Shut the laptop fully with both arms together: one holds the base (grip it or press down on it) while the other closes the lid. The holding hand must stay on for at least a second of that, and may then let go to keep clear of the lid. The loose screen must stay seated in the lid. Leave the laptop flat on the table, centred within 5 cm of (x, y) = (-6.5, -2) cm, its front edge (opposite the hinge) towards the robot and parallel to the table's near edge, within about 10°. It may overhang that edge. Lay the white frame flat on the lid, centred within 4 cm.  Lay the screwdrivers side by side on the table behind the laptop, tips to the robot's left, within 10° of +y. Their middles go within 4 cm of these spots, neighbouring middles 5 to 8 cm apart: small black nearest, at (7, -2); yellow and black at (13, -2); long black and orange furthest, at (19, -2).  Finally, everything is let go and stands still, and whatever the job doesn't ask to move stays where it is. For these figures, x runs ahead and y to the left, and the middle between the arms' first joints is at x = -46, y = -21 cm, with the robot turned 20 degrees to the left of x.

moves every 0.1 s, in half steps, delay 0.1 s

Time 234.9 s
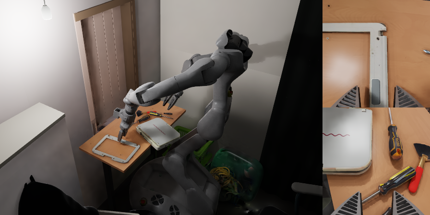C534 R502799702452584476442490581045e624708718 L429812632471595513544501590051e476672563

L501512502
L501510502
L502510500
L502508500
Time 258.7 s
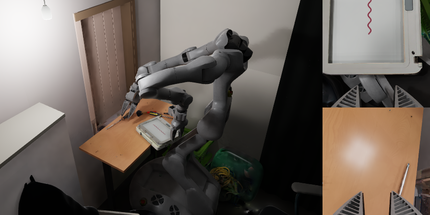C534 R433801674463587468408469523038e548708703 L517804621490599513581500558049e474664569

R572494472527432492500e474446533
R587502506527436488500e476442533
R593504534528440486500e480442534
R595504559526448484500e484444533
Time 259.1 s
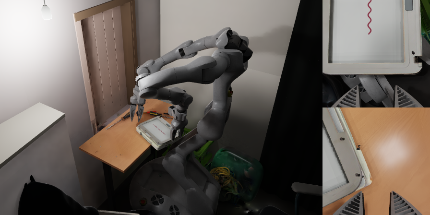C534 R452804669486595473406478474038e544698709 L517804621490599513581500558049e474664569

R588500574524456483500e487446530
R573494575522464485500e490454526
R553490564515474487500e494464519
R532490540510486494500e497476514
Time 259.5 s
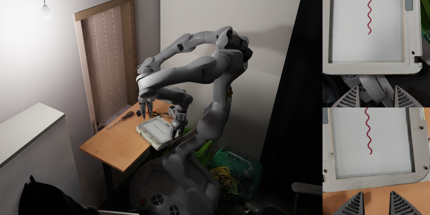C534 R471806682504599487416496446038e542690715 L517804621490599513581500558050e474664569

R508492520504494499500e500488508
R498496508
R498498508
R499498504
